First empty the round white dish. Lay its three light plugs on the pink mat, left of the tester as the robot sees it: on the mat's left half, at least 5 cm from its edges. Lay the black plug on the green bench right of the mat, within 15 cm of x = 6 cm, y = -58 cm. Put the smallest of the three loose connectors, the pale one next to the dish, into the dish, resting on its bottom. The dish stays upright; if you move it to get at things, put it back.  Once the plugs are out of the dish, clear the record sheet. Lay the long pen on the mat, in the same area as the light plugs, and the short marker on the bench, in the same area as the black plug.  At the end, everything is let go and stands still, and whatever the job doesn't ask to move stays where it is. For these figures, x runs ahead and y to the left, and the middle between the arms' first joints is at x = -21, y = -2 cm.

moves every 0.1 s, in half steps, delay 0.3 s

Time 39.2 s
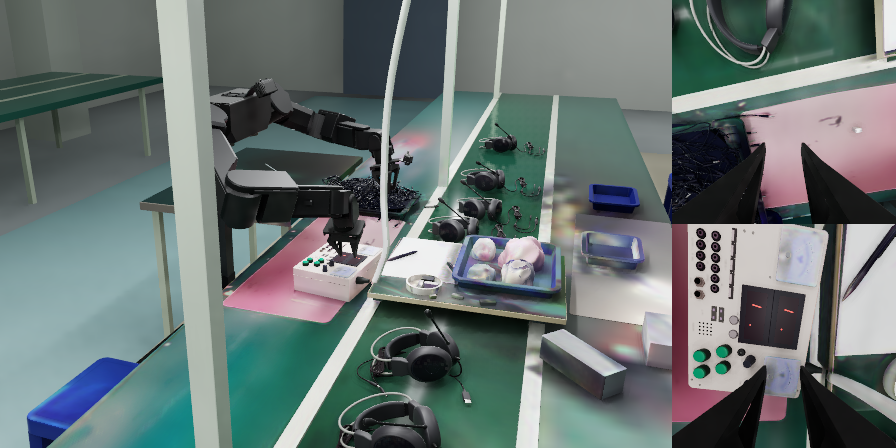C520 R509676664513596526594496467038e445608607 L547667786523596487450500414040e493618857

R518474398493512494500e465488485
R523476400495512493506
R519484400495512498506
R525480399494514496500
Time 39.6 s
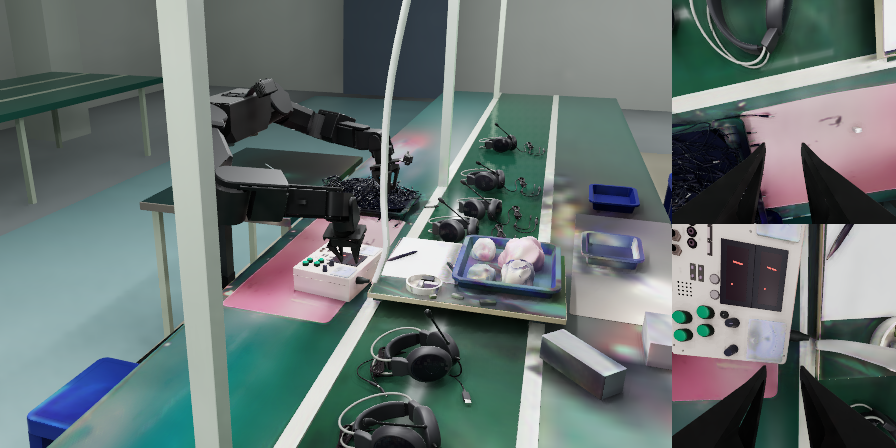C520 R511673649516596522594492466038e440605605 L547667786523596487450500414040e493618857

R543474401493512494500
R553472406493512494500
R561474416493514494500
R577476455497508492500
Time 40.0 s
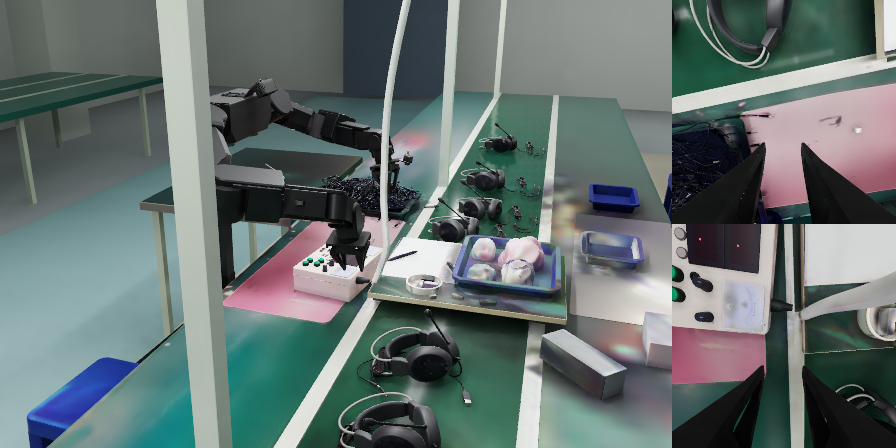C520 R513674635515597520593493465043e440604605 L547667786523596487450500414040e493618857

R588480474497506492500
R591480480498508494500
R587478494496508495500
R586478503495510493500e563502539
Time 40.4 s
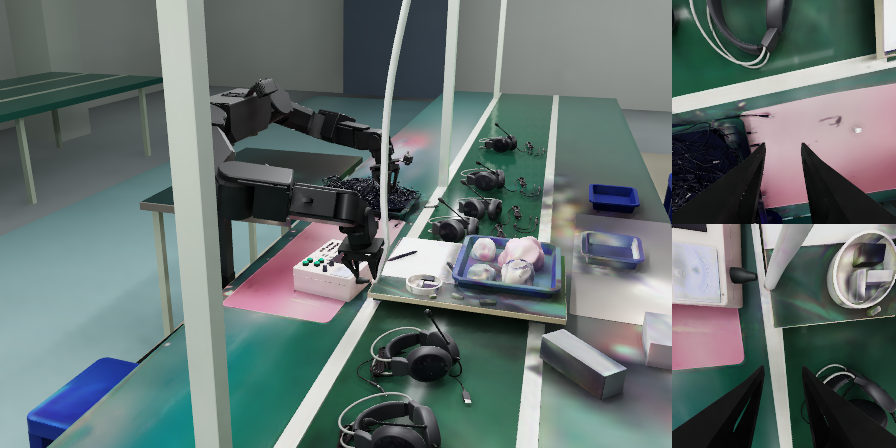C520 R523674624517597516592490461043e447603608 L547667786523596487450500414040e493618857

R581480517495506493500e561502539
R576484532500506494500
R569488537499506496500
R569482537496506495500
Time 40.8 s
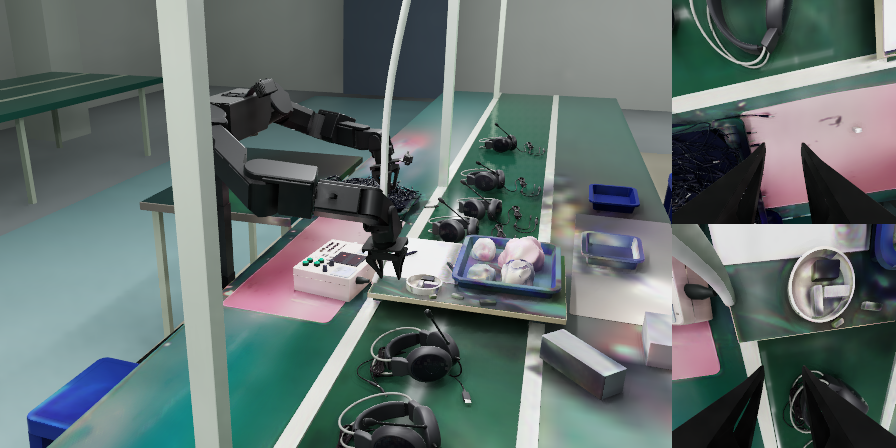C520 R538673626519597512590487459043e460604615 L547667786523596487450500414040e493618857

R569482539496506495500
R563484539497504497500
R556488531497504497500
R542486517497504497500
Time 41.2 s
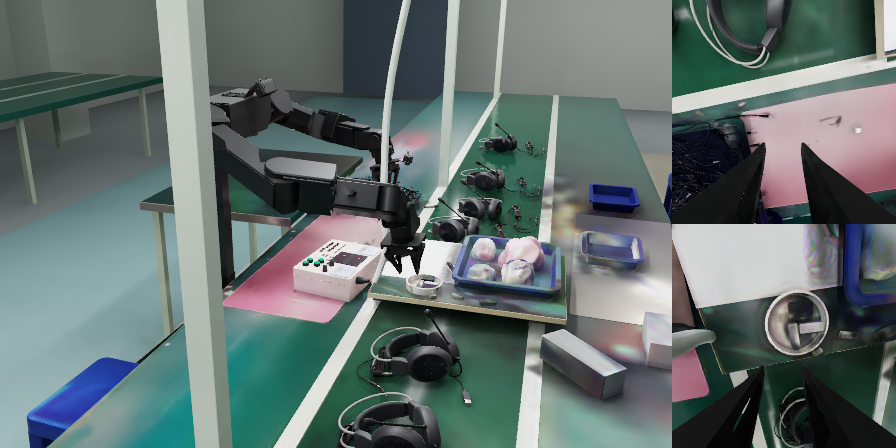C520 R550674636521597511589486457043e470605624 L547667786523596487450500414040e493618857

R527496505497506497500
R521506499497506497500
R516512503
R515508505
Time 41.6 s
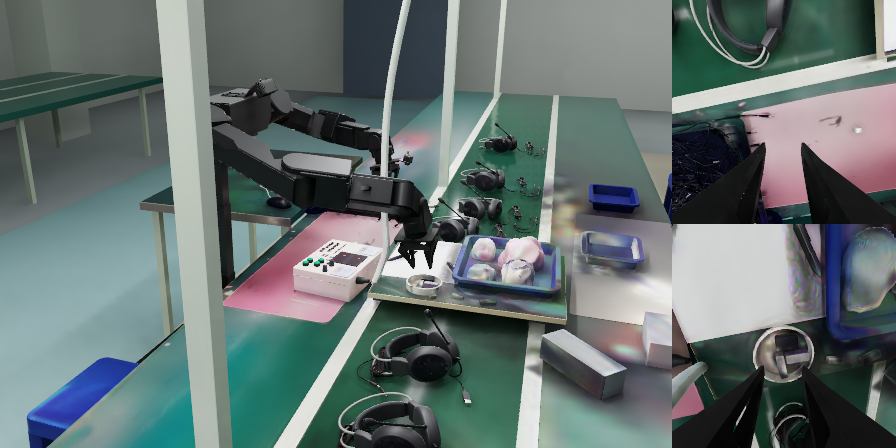C520 R558675642522597509588484456043e478604631 L547667786523596487450500414040e493618857

R510508503
R505510496
R502514495
R501516497
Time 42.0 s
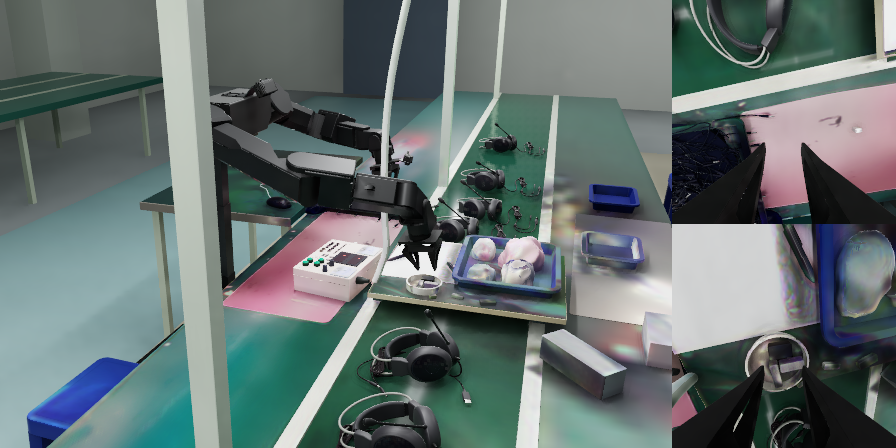C520 R560677643523597508588483456043e480605634 L547667786523596487450500414040e493618857

R501518502
R500516500
R501508497
R501504497
